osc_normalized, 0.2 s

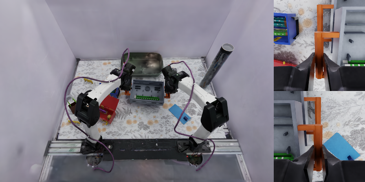R 327 -166 140, 44 -8 -89, -11 -99 3, 15. L 352 119 140, 45 -3 -89, -10 -100 -2, 15. Camera -196 38 975, 54 1 -84, 0 -100 -1

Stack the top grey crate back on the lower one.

[0.067, -0.013, -0.017, 0.001, -0.004, -0.002, 1.00, 0.064, -0.013, -0.020, 0.002, -0.004, -0.001, 1.00]
